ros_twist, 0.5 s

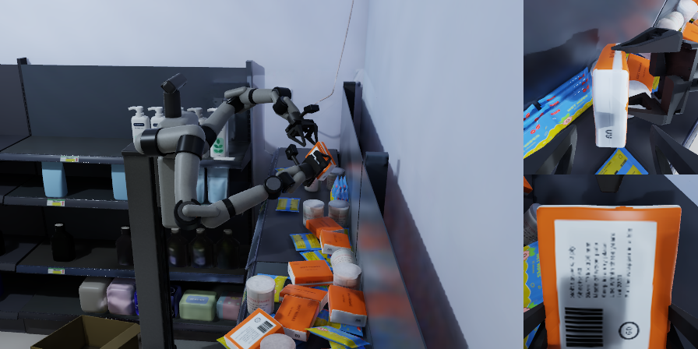R 524 -39 199, 58 81 -5, 51 -32 80, 82. L 479 35 258, 47 -65 -59, -72 -68 17, 59. Camera 473 -1756 788, -9 94 -34, 100 9 0

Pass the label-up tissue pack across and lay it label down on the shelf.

right_twist: {linear: {x: -0.006, y: 0.021, z: 0.011}, angular: {x: 0.02, y: -0.02, z: 0.00}}
right_gripper: {position: 0.041}
left_twist: {linear: {x: 0.012, y: -0.020, z: -0.008}, angular: {x: -0.02, y: 0.00, z: -0.02}}
left_gripper: {position: 0.059}
